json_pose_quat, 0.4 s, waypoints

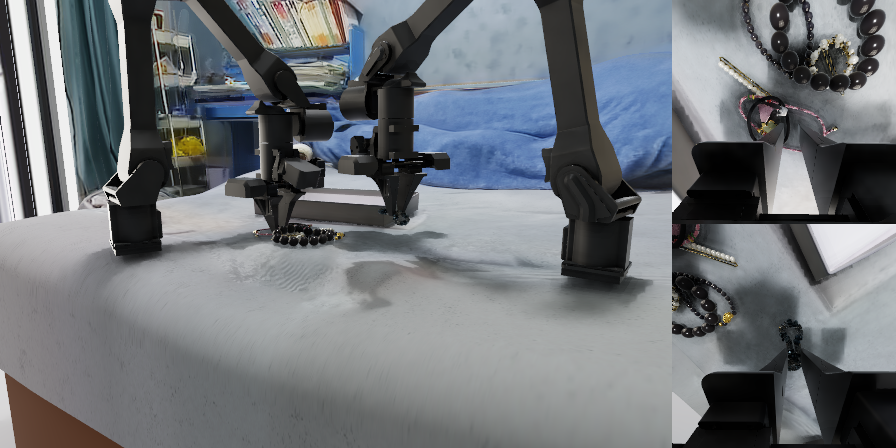R 178 -54 48, 0 -1 -100, 66 -75 0, 11. L 182 152 12, 0 0 -100, -89 46 0, 16. Camera -605 -127 172, 96 21 -19, 22 -98 -1
{"right": {"position": [0.178, -0.054, 0.048], "rotation": [0.003, 0.937, 0.350, -0.003], "gripper": 0.011}, "left": {"position": [0.182, 0.152, 0.012], "rotation": [0.002, -0.522, 0.853, 0.001], "gripper": 0.016}}

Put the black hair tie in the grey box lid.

{"right": {"position": [0.178, -0.053, 0.089], "rotation": [0.002, 0.937, 0.350, -0.002], "gripper": 0.000}, "left": {"position": [0.182, 0.152, 0.013], "rotation": [0.002, -0.521, 0.854, 0.001], "gripper": 0.018}}
